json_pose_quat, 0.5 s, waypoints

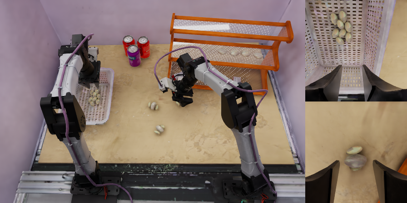R 397 -49 41, -10 42 -90, 98 18 -3, 59. L 400 346 154, 28 1 -96, 3 -100 0, 36. Camera -158 29 963, 51 5 -86, 3 -100 -4
{"right": {"position": [0.397, -0.049, 0.041], "rotation": [0.178, -0.626, -0.748, -0.129], "gripper": 0.059}, "left": {"position": [0.400, 0.346, 0.154], "rotation": [0.004, -0.990, -0.015, -0.141], "gripper": 0.036}}

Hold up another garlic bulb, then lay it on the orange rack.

{"right": {"position": [0.394, -0.050, 0.020], "rotation": [0.182, -0.605, -0.765, -0.125], "gripper": 0.060}}
